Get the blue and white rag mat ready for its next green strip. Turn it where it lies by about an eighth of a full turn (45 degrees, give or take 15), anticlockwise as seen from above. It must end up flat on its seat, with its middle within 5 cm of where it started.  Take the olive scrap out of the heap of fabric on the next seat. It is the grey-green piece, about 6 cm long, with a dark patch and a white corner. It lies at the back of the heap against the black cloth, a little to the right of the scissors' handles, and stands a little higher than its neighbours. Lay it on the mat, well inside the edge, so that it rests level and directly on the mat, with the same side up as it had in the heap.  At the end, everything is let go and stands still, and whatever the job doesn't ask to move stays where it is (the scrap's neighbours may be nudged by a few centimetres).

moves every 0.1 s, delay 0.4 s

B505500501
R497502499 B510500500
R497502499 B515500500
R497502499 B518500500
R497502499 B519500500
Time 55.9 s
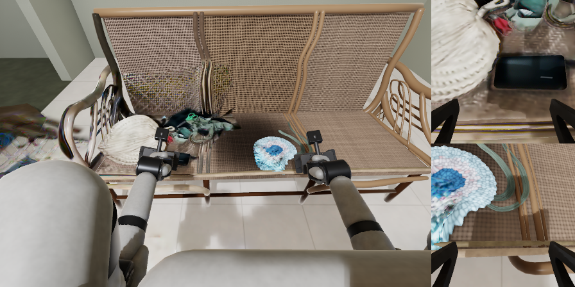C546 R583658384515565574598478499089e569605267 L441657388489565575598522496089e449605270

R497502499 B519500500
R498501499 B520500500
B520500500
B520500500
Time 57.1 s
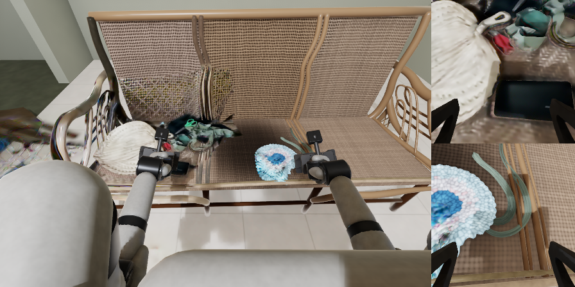C545 R591650388515565574598478499089e577597271 L449649392489565575598522496089e456597274

B520500500
B519500500
B519500500
B519500500
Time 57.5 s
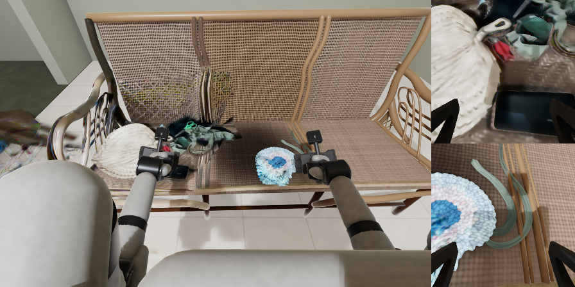C545 R590650383515565574598478499089e577597266 L448648387489565575598522496089e457596269

B519500500
B519500500
B520500500
B520500500
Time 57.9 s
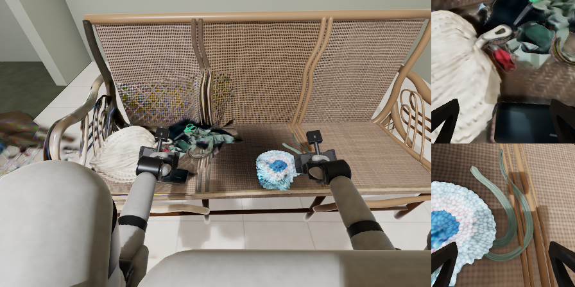C546 R588657382515565574598478500089e575603265 L446655386489565575598522496089e455603268

B520500500
B520500500
B519500500
B519500500
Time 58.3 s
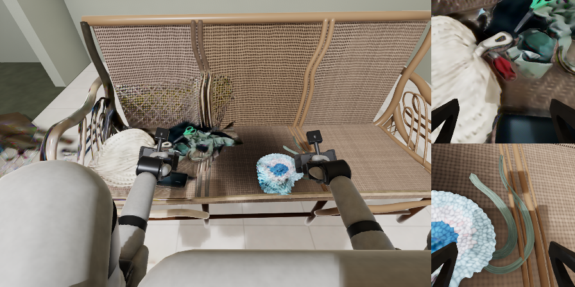C545 R590655382516565574597478498089e574602265 L448654388490565575597522494089e454602270

B519500500
B519500500
B520500500
B520500500
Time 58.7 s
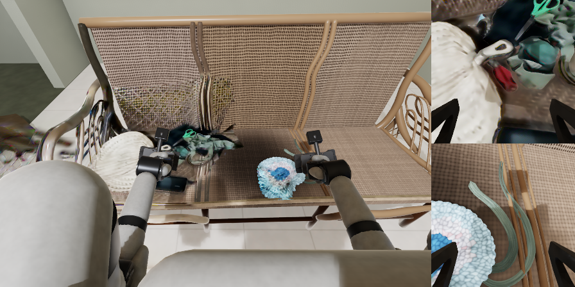C546 R590656388515565574598478500089e578603271 L448655391488565575598522497089e457603273

B520500500
B519500500
B519500500
B519500500
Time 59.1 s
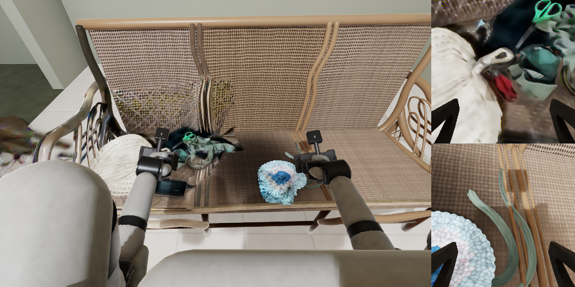C545 R588656385515565574598478500089e575603268 L446655388488565575598522496089e455602270

B519500500
B520500500
B520500500
B520500500
